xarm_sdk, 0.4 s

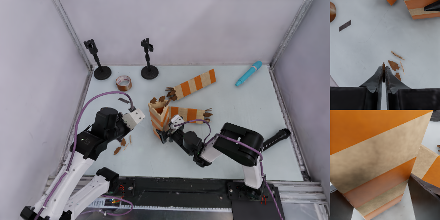R 271 80 100, 72 69 -2, 69 -72 0, 73. L 209 231 207, 68 -32 -65, -67 -63 -39, 2. Camera -184 21 963, 53 6 -85, 4 -100 -4
right.set_servo_cartesian([271.4, 80.0, 99.9, 172.8, -88.7, 50.9])
right.set_gripper_position(723)
left.set_servo_cartesian([208.5, 231.2, 207.0, -149.5, -40.5, -67.6])
left.set_gripper_position(19)

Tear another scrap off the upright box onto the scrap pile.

right.set_servo_cartesian([269.5, 78.0, 87.2, 165.8, -85.8, 57.9])
right.set_gripper_position(663)
left.set_servo_cartesian([257.5, 268.7, 100.3, -145.1, -43.4, -68.0])
left.set_gripper_position(0)
